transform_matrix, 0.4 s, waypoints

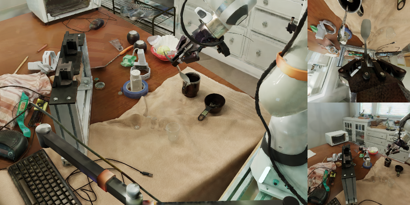R 472 -122 229, 47 56 -68, -81 59 -7, 13. Camera -118 763 948, 46 -60 -65, -79 -61 0
matrix: -0.356 -0.808 0.470 0.472 -0.583 0.585 0.564 -0.122 -0.730 -0.073 -0.679 0.229; gripper: 0.013

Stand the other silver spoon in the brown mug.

matrix: -0.282 -0.718 0.636 0.474 -0.307 0.696 0.649 -0.208 -0.909 -0.012 -0.416 0.241; gripper: 0.000
